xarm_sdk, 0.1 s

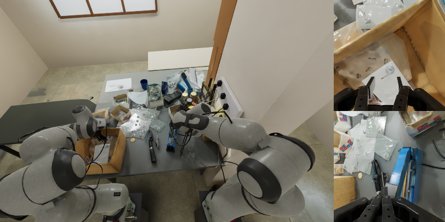R 445 -53 223, 24 46 -85, -7 -87 -49, 0. L 383 463 179, -1 0 -100, -50 -86 0, 46. Camera -114 -21 1082, 64 1 -77, -2 -100 -3
right.set_servo_cartesian([444.5, -52.7, 222.9, -150.1, -10.0, -10.3])
right.set_gripper_position(1)
left.set_servo_cartesian([382.5, 463.4, 178.7, 179.9, 0.4, -30.1])
left.set_gripper_position(439)

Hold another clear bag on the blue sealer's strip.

right.set_servo_cartesian([444.3, -52.7, 222.9, -150.1, -10.0, -10.3])
right.set_gripper_position(0)
left.set_servo_cartesian([391.2, 457.7, 204.6, 179.9, 0.4, -30.2])
left.set_gripper_position(442)
